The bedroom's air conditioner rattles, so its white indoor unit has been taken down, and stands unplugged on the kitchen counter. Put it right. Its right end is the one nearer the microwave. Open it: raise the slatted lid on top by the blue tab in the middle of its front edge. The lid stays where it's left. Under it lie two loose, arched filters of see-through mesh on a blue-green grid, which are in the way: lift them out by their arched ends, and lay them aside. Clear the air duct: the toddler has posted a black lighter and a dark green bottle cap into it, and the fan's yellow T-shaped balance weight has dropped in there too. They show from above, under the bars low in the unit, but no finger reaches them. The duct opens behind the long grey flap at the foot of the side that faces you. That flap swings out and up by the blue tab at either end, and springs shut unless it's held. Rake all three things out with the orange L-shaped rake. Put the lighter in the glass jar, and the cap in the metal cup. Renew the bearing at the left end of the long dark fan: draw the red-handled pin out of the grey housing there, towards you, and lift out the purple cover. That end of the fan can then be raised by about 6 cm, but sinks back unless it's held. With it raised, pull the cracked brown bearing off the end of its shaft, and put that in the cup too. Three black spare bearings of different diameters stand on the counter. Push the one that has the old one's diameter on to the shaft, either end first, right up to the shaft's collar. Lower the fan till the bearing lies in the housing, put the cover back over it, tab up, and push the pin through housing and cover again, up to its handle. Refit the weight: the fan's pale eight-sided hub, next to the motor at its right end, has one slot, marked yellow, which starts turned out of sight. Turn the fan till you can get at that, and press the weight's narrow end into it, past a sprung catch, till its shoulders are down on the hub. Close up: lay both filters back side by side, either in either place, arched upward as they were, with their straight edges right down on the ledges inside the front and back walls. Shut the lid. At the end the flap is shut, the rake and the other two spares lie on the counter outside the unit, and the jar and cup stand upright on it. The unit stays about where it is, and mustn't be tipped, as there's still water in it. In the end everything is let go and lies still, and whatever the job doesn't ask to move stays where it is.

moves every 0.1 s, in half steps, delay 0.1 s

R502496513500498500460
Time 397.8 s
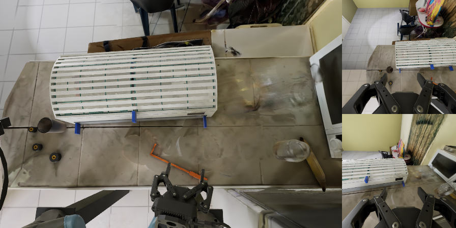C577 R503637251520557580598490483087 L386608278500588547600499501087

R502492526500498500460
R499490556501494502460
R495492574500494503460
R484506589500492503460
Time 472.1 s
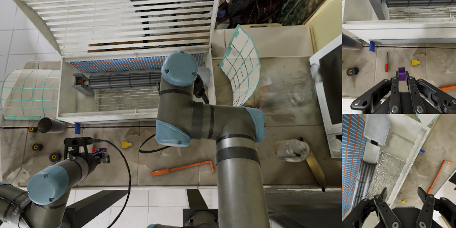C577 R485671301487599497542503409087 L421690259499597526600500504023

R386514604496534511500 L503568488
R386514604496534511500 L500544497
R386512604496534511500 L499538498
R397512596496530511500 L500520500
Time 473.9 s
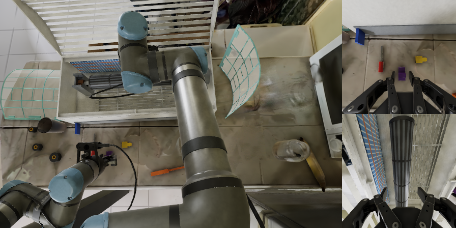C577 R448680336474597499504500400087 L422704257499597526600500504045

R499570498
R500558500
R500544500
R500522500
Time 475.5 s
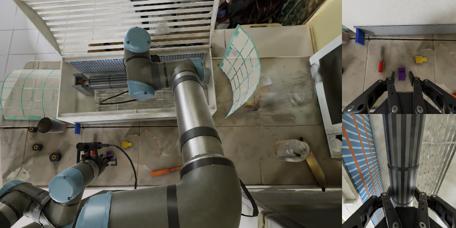C577 R448694336474597499504500400064 L422703256499597526600500504045

R500476500500500510490 L493430520496484495515
R500474500499500513490 L484408539492468489515
R500472500499500513490 L468402578485444483515
R500472500499500513490 L456416602482434479500
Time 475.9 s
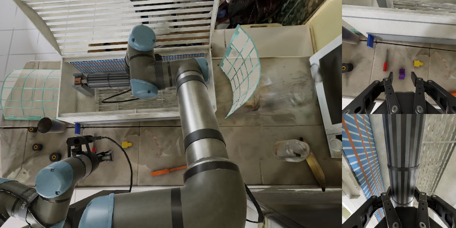C577 R447691336469595499504500400064 L420693259499597523599498513057

R500474500500500510490 L447432624479426478500
R500476500500500510490 L447440626481428477500
R500482500500500507490 L447450631479428478500
R500490500 L446454632481428477500
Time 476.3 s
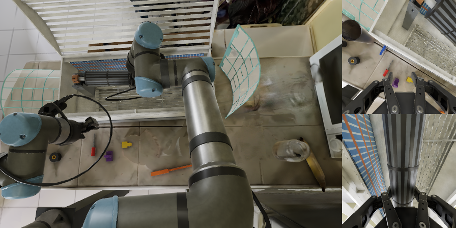C577 R448686336462592498504500400064 L411678283506599511580489559060

L444458633479428478500
L444458633479428478500
L442460634479428478500
L444462636481428477500
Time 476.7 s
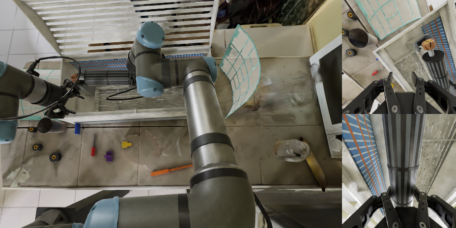C577 R448686336461592498504500400064 L401670307517599503543490590060

L447468624482434479500
L455472610483442480500
L467482577488460487500
L479488553491472492500
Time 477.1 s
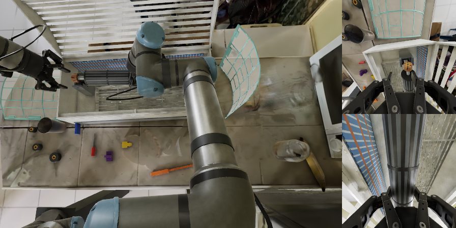C577 R448685336461592498504500400064 L391664329529596501504498600060

L491496522496488498500
L496498511
hold
hold
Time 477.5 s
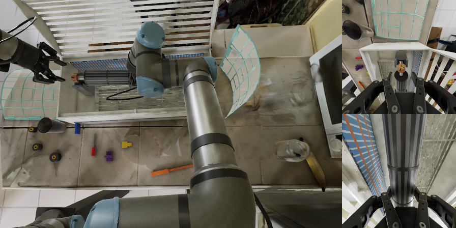C577 R448685336461592498504500400064 L389663333531595501495500600060

hold
L503510500500500497489
L507520500500500497489
L512536499501500494489
L514544499500500493500
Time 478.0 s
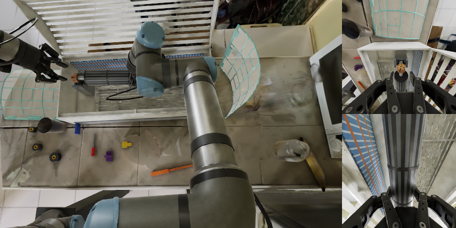C577 R448685336461592498504500400064 L390665333532595502495500600049

L517548500500500493500
L516546501500500493500
L512538499
L512532499501500494500
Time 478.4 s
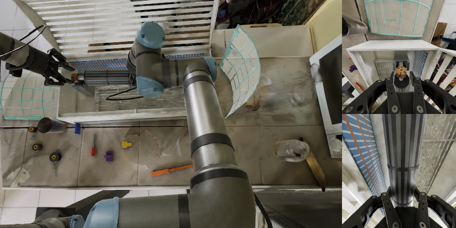C577 R448685336461592498504500400064 L393673334536593502495500600049

L506518498
L504510499
L499500498
hold
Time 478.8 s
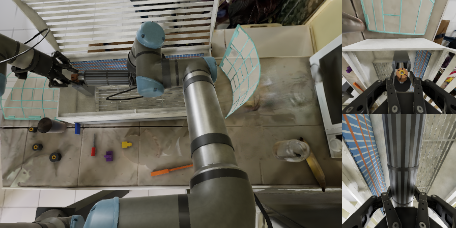C577 R448685336461592498504500400064 L394676334537593502495500600049

L499500498500500500460
L499500498500500500460
L500500500500500500460
L500500500500500500466
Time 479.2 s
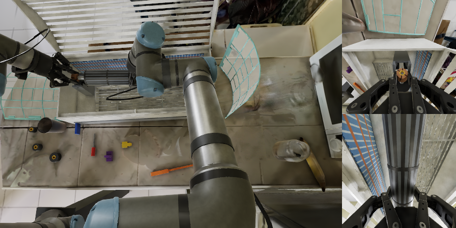C577 R448685336461592498504500400064 L394676333537593502495500600034

L500500500500500500466
L500500500500500500466
L497498500
L494498499
L490498500
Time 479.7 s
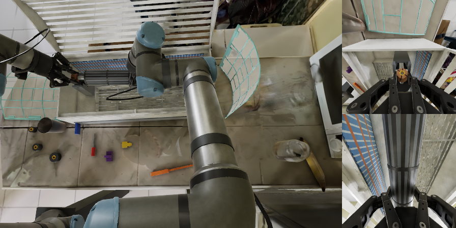C577 R448685336461592498504500400064 L394676333537593502495500600034

L490498500
L488498501
L487498499
L487498499
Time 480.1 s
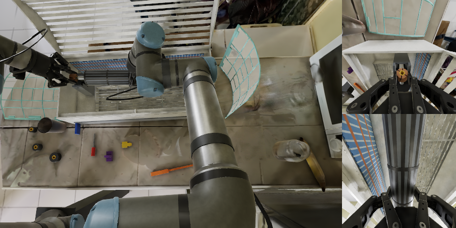C577 R448685336461592498504500400064 L392676333538593502495500600034

L487498499
L489498498
L487498499
L487496499
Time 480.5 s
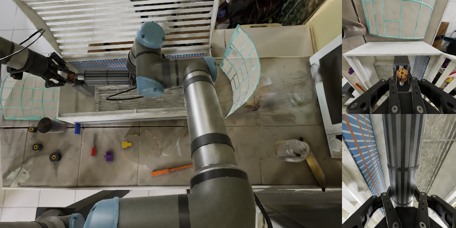C577 R448685336461592498504500400064 L390676333538593502495500600034

L487498499
L490496500
L491498502
L496498501
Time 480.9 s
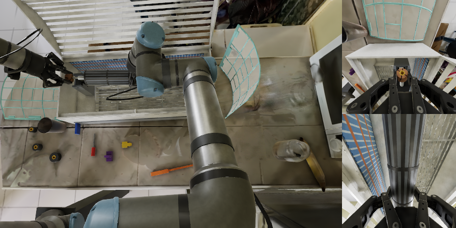C577 R448685336461592498504500400064 L388676333538593502495500600034

L496498501
hold
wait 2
L488490501
L477480499
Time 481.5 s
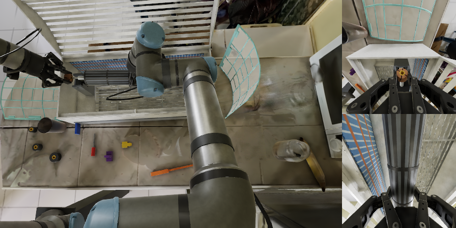C577 R448685336461592498504500400064 L387675333538593502495500600034

L468476474499498506490
L466480448498494511490
L459484404497490522490
L449486381496486528490
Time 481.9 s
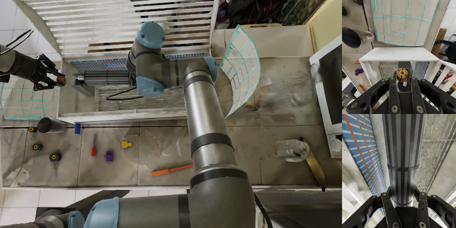C577 R448685336461592498504500400064 L382672327533594502493500600034

L444486360495484534490
L443490358495484534490
L450500371497486532490
L455510384496488528490
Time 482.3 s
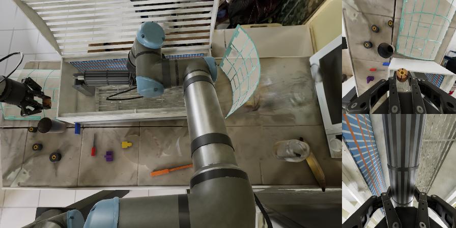C577 R448685336461592498504500400064 L372669302513599501484501599034

L470518423497490520490
L480522450498494514490
L491516482499498506490
L497508492
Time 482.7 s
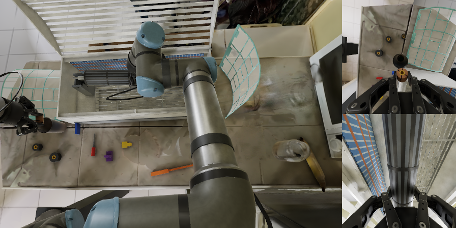C577 R448685336461592498504500400064 L367672289501600500478500598034

hold
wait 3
L490512497
L479524495
L470546493
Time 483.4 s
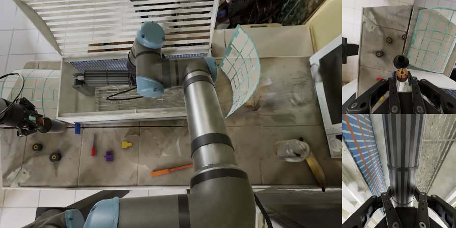C577 R448685336461592498504500400064 L365673288501600500478500598034

L468558494
L481554494
L492542499
L502522499
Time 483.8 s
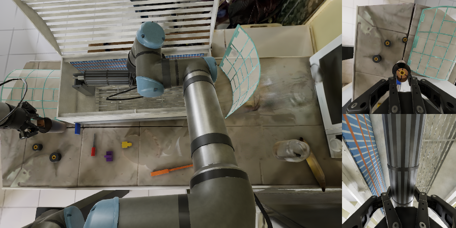C577 R448685336461592498504500400064 L361682287501600500478500598034

L500510500
L502502499500500500514
L502502499500500500510
L502502499500500500510
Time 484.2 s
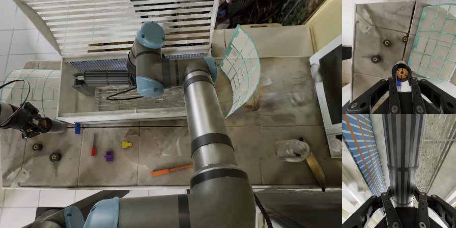C577 R448685336461592498504500400064 L361684287501600500478500598036

L502502499500500500506
hold
hold
hold
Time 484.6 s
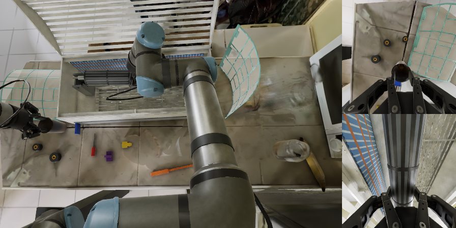C577 R448685336461592498504500400064 L361684287501600500478500598044

hold
L499484498
L499470498
L491464494504514502509
L483470490508530504509
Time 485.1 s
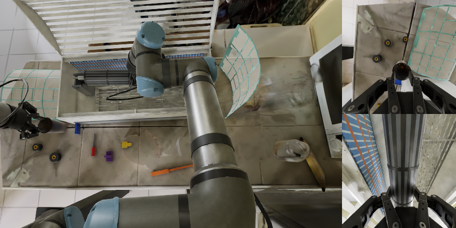C577 R448685336461592498504500400064 L361681287501600500479500598044

L472488479514554509509
L467500472517568510500
L458512464521586512500
L456512463524594512500
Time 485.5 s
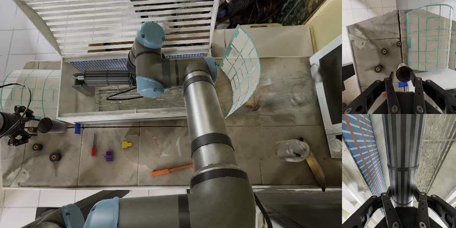C577 R448685336461592498504500400064 L356680283497600509514491599053

L453514460525600514500
L456514460525600514500
L456516460524600512500
L456520460524598512500
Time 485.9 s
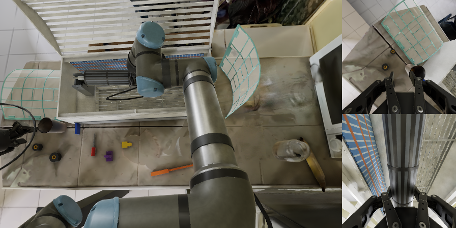C577 R448685336461592498504500400064 L348682276500597526570481569053

L457522462524598512500
L461522464524594512500
L474516475517566510500
L474520475517566510500
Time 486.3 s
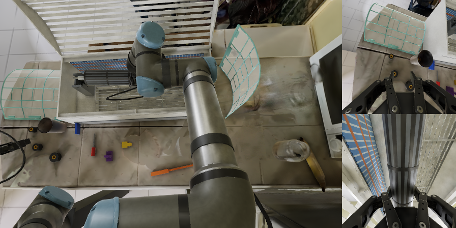C577 R448685336461592498504500400064 L341686269512592536597481514053

L471528471520576510500
L467538469523592511500
L475540473522588509500
L484538482519578509500
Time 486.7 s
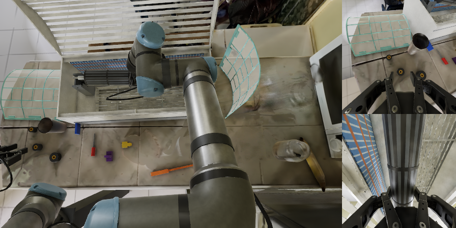C577 R448685336461592498504500400064 L336691264525589538593489465053

L489538488517570510500
L495528496513550508500
L496520498509536506500
L497508500504516502500
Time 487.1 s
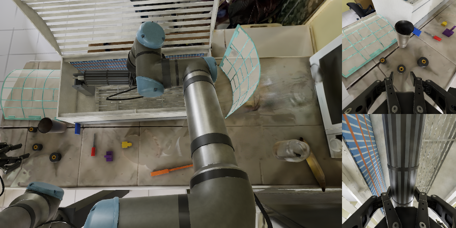C577 R448685336461592498504500400064 L335698262536587535571499430053

L497504500501506502500
hold
hold
hold
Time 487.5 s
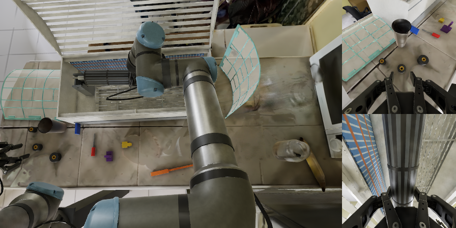C577 R448685336461592498504500400064 L334698262536587534568500427053

hold
L505512504
L512526509
L519542516
L521548519
